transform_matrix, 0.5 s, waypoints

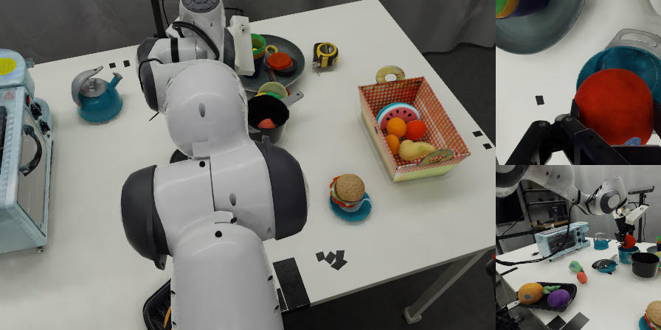R 835 -141 122, 33 -6 -94, -93 16 -33, 69. Camera 38 -3 926, 55 -16 -82, -28 -96 0
matrix: -0.170 -0.930 0.325 0.835 -0.985 0.159 -0.059 -0.141 0.003 -0.330 -0.944 0.122; gripper: 0.069

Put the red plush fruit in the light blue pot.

matrix: -0.167 -0.928 0.334 0.840 -0.986 0.156 -0.058 -0.143 0.002 -0.339 -0.941 0.084; gripper: 0.028
